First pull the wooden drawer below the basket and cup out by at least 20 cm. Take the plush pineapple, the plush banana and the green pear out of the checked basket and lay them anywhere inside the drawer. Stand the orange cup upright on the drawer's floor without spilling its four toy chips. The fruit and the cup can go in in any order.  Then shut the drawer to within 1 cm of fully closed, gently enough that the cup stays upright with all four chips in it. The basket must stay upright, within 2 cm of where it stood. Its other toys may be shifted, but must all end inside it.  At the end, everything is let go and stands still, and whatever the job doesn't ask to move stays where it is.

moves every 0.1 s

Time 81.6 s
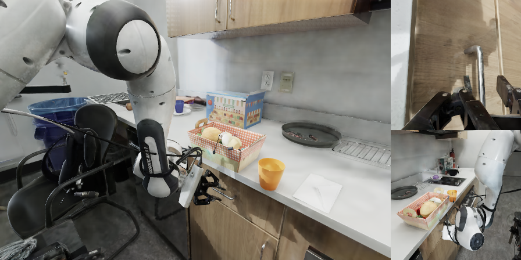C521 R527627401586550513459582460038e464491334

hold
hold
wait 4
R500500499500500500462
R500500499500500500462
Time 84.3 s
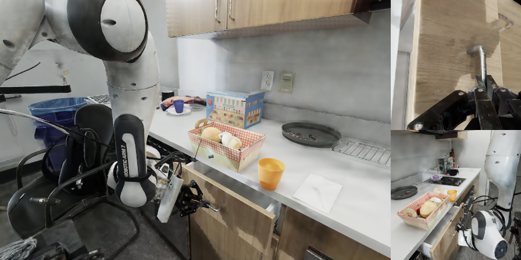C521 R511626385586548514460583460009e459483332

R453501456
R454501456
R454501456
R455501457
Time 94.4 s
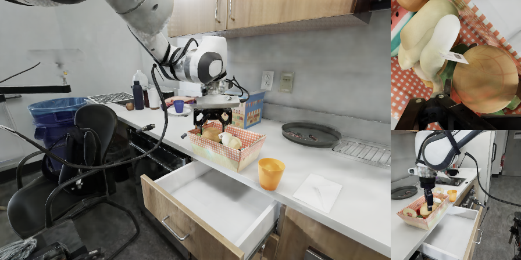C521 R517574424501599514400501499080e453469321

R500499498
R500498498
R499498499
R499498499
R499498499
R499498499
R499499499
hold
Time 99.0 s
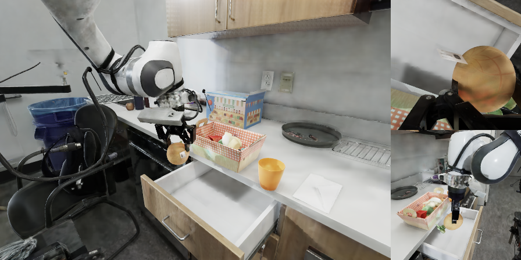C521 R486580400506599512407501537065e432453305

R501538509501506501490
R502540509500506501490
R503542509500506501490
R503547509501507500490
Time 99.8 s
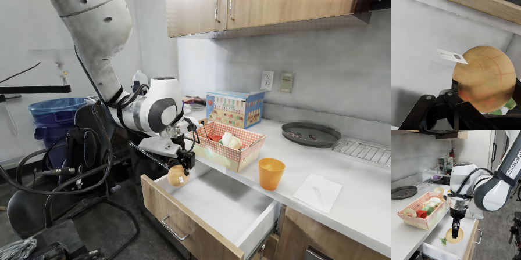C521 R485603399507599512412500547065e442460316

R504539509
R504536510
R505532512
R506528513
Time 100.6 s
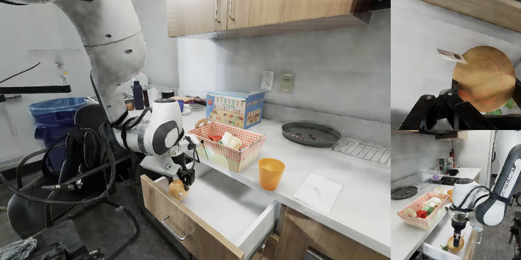C521 R485618399506599512412500548065e448468324

R506516512
R506516511
R506516511
R506514511
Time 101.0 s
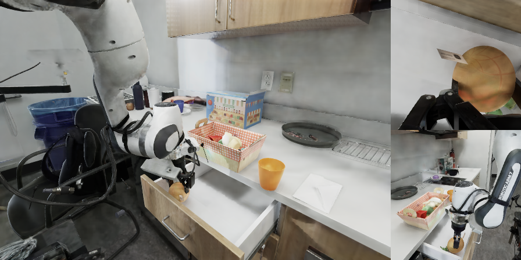C521 R485621399506599512412499548065e449470326

R506511511
R506508511
R506506510
R506506510
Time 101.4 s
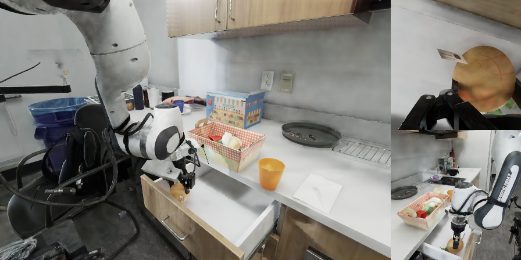C521 R485622400506599512412499548065e450471327

R505506508
R503505506
R501503503
hold
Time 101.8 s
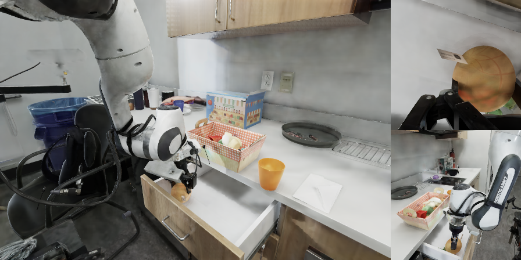C521 R486623402506599513412499548065e451473328

hold
R499498499
R499498498
R499498498
R499498498
R499498498
R499498498
R499498498
R499498498
R499498498
R499498498
R499498498
R499499498
R499499498
R499500498
R499500498
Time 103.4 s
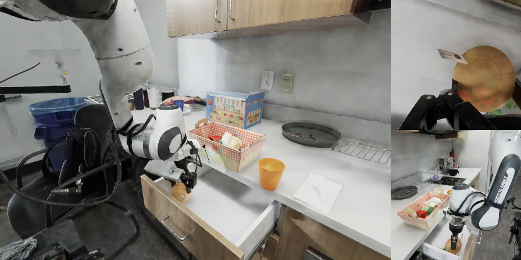C521 R486623402506599513412500548065e450473328

hold
hold
hold
hold
hold
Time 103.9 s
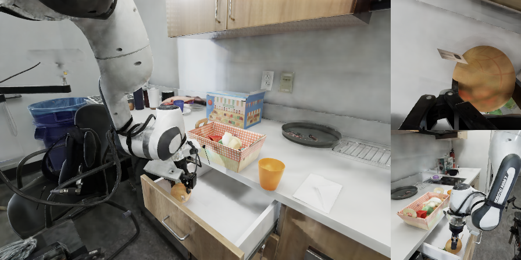C521 R486623402506599512412500547065e450472328

R500500500500500500524
R500499500500500500524
R500486500500500500524
R500472500500500500517
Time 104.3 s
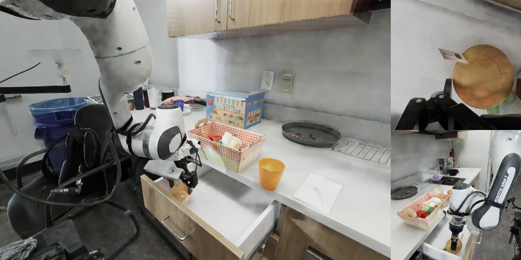C521 R487622402506599512412500547084e450471327

R500456500500499500508
R500445499
R502435497501498500500
R504430495502497501500
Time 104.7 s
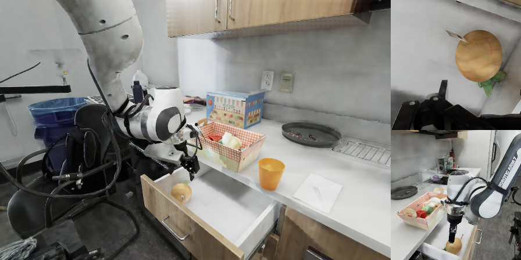C521 R488606403508599512412501547089e445464320

R507427494502495501500
R509427494502494501500
R515429496502494501500
R520432499503494501500
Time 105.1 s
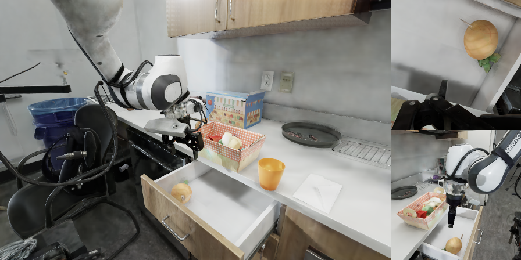C521 R492584401508599513410502544089e437455309

R531439505503493501500
R541444510503492501500
R546459515503493502500
R548472518503493502500
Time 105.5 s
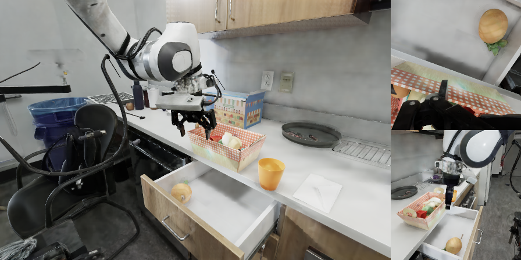C521 R503566401510598514408503540089e434453304

R548483520504494502500
R549493522504494503500
R551500524503494503500
R551504524503494503500
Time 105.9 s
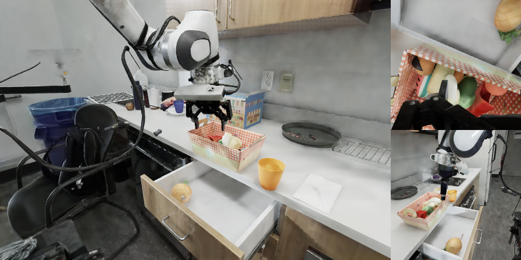C521 R515561403510598516407503536089e439455305

R541506522503495503500
R536508521503496503500
R532508520503496503500
R530507519503496503500
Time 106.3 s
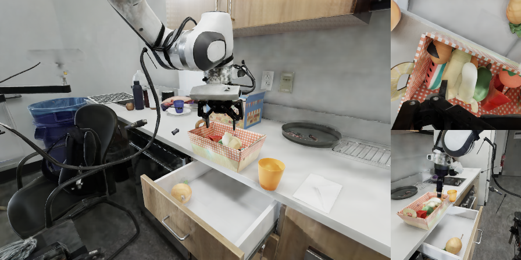C521 R524561406509598516406503535089e445458309

R528507517503496502500
R525507515503496502500
R521507514503497502500
R519507513503497502500
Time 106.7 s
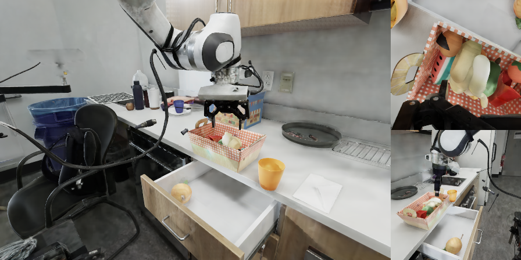C521 R529562407509598517406502534089e449461310

R518507513503497502500
R518507512502497502500
R518507512502497502500
R516507511502497502500
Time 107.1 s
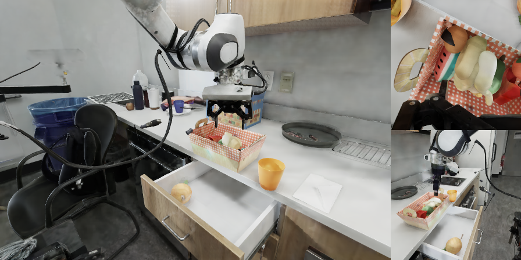C521 R531562408508598517406502533089e450462311

R513507510502497502500
R511507509502497502500
R510506509502497502500
R509506508503497501500
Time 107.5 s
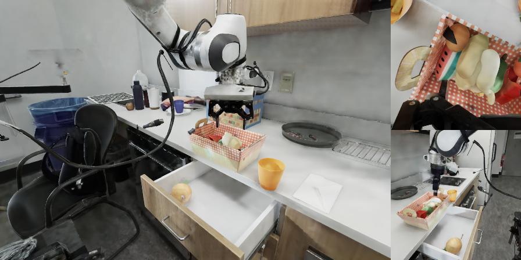C521 R533562409508598517405502532089e451463312

R509506508503498501500
R508506508503498501500
R505504507
R503502506
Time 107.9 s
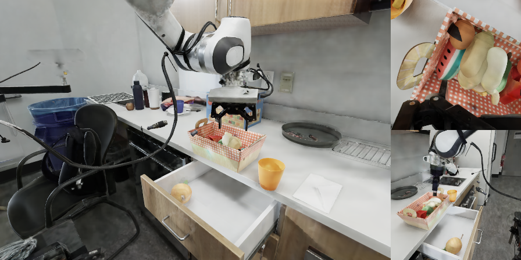C521 R535564410506598519405500531089e453464313

R500500505
R499498503
R499498502
hold
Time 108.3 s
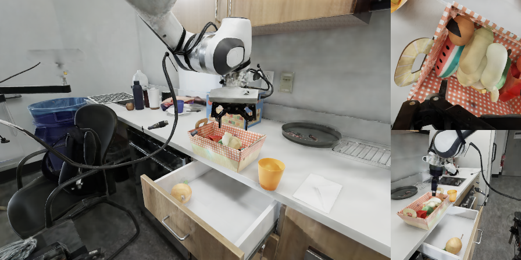C521 R535564411506598520405500530089e454465313

hold
R499500498
R499500498
R498500498
R498500498
R498500498
R498500498
R498500498
R498500498
R499499498
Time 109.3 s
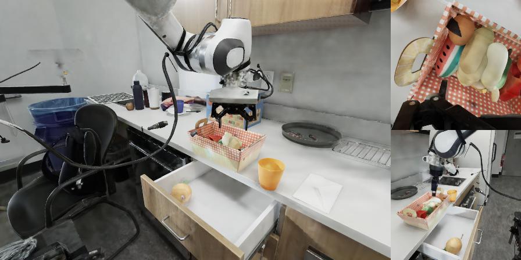C521 R535564411506598520405500530089e454465313

R499499498
R499498499
hold
hold
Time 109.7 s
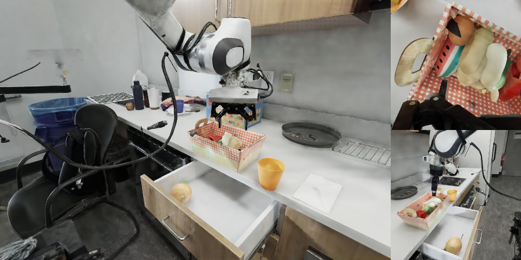C521 R535564411507598520405500530089e454465313

hold
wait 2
R499510500
R498520501
R499528503
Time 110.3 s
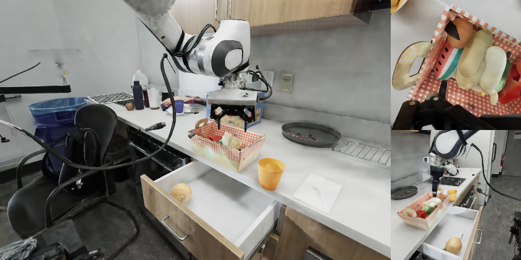C521 R534566410507598520405500530089e454465313

R500531505
R502530507
R503522507
R504518508
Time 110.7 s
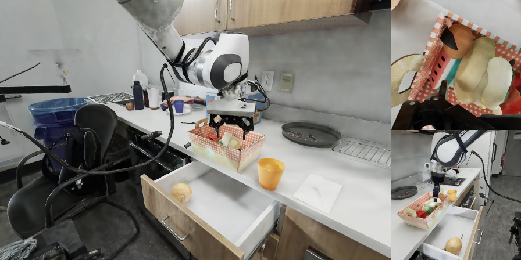C521 R533573410506598520405499531089e455466314

R504516508
R504515508
R504515508
R504515508
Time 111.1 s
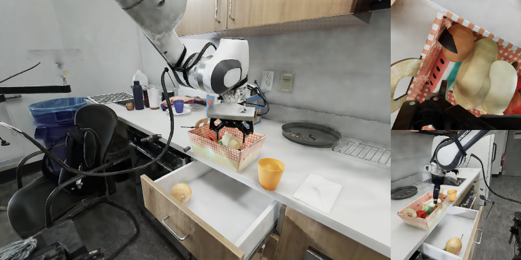C521 R533576411506598521405499531089e456467315

R504515508
R504515508
R505512507
R505509507
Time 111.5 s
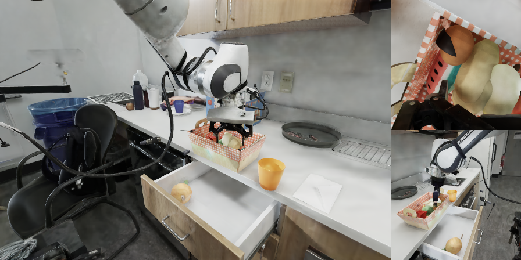C521 R533579411505598521405499531089e457469316

R505507506
R505505506
R505505506
R505505506
R505505505
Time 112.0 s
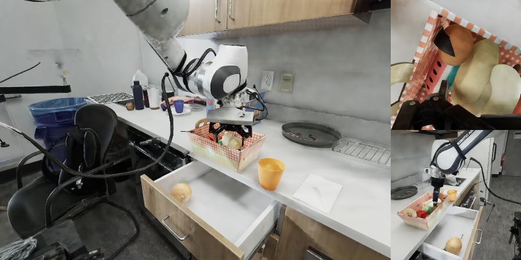C521 R533579412506598521405499530089e458469316

R506503504
R506502503
R505500501
R502499500
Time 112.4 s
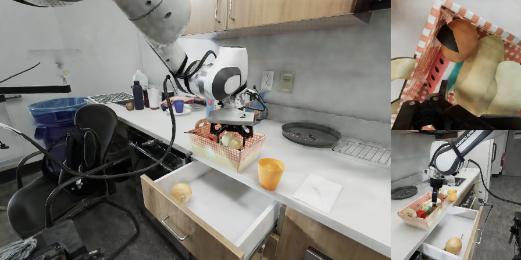C521 R535580413507598520405500530089e458470317

hold
hold
R498500499
R498500498
R498500498
R499500498
R499500498
R499500498
R498500498
R498500498
R498500499
R499499499
R499499499
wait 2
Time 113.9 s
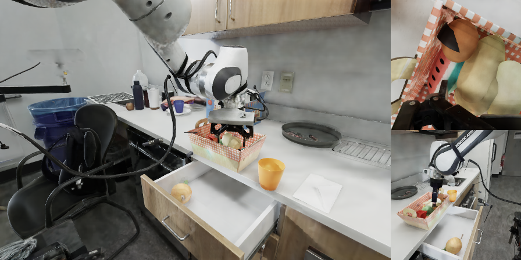C521 R535580413507598520405500531089e459470318

R499499499500500500460
R499499499500500500460
R499499499500500500460
R499499499500500500460
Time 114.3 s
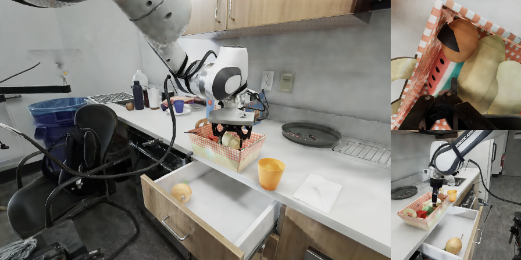C521 R535580413507598520405500531063e459470318

R499499499500500500460
R499499499500500500460
R499499499500500501460
R499500499500500501460
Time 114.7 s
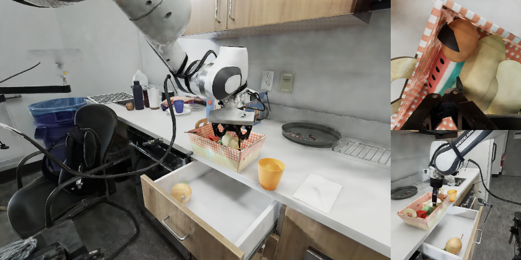C521 R535580413507598520405500531056e458470317

R499500500500500500460
hold
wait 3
R500485500
R499470500
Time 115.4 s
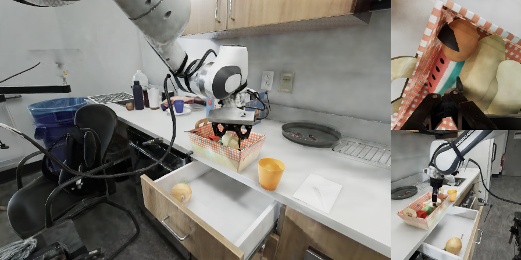C521 R535579413507598520405500530055e458470317

R499452499
R498440499
R495435498
R491435497
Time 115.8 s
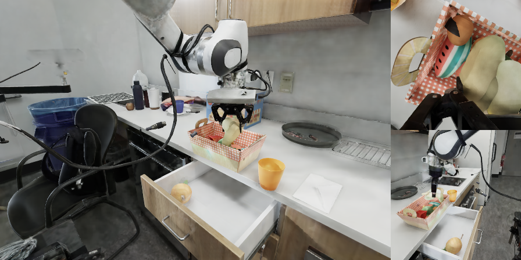C521 R534562411508598519405502530055e453464313

R481452490500503503490
R472467484499506504490
R468481480498507504490
R462496476498508504490
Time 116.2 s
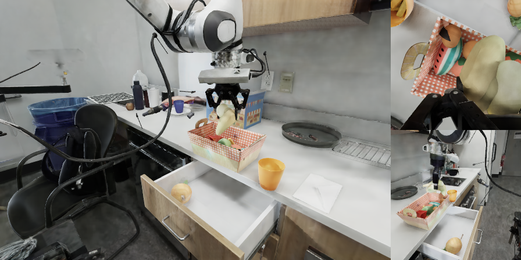C521 R529551407507598516406502534055e447459309

R459506474497509504490
R457511472497510505490
R458518473497510504490
R461524475497510504490
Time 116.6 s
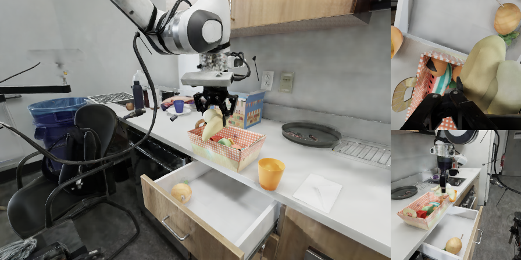C521 R517555398504599509410500544055e439455305

R464528477497511503490
R471534483498510503490
R478539488499510502490
R483542491499510501490
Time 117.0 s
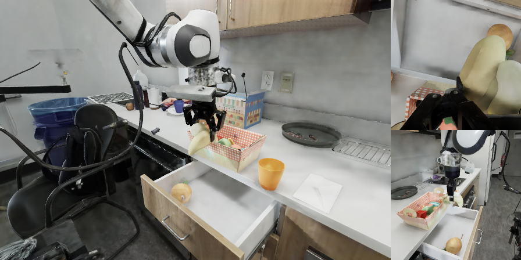C521 R507565391500600504415498553055e436453303

R488545495499509501490
R493547498498508500490
R497550501498507500490
R501537505499505499490
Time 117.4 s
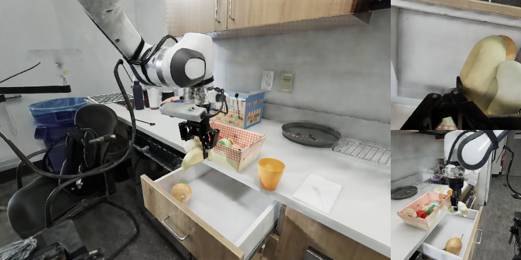C521 R503578387498600500420499560055e439454305

R504539507500505500490
R506541508500505500490
R506547508499506500490
R506538509500504499490
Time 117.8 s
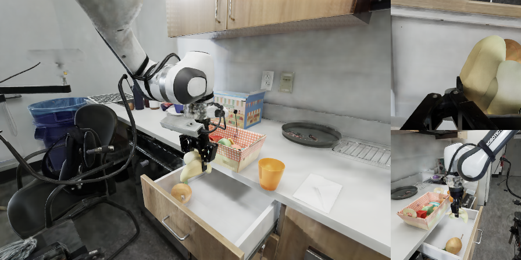C521 R502588386497600497424499565055e443458309

R506540510500504499490
R507542510499505499490
R508548510499506500490
R509538511500504500490
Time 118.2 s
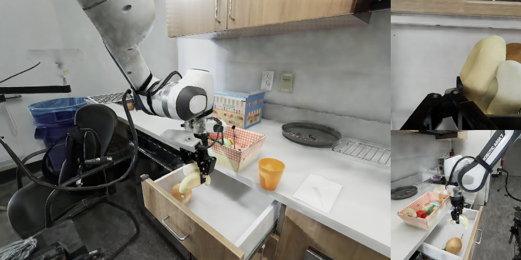C521 R501600386495600495427500569055e448462313

R510541513
R511543513
R510546513
R510539513
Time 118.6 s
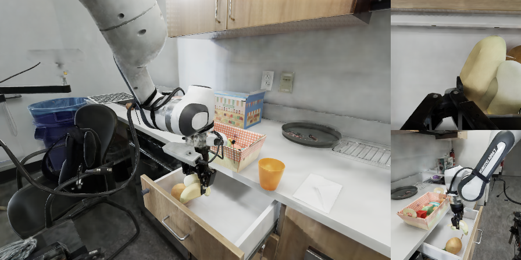C521 R501611386494600495428500570055e453466318

R510536513
R510531513
R510528513
R509526512
